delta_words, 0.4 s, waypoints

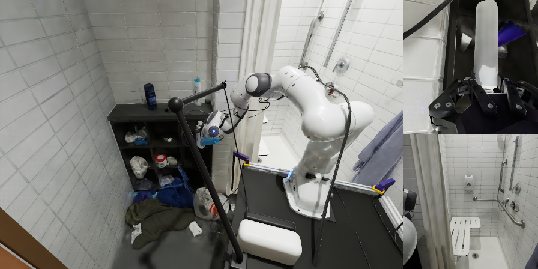R 1 794 1170, -20 53 83, -97 0 -23, 46. Camera 1121, 0 58 81, 100 0 0

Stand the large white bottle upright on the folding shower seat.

R right 55 up 7 near 89 cw 1 tipright 1 close 37
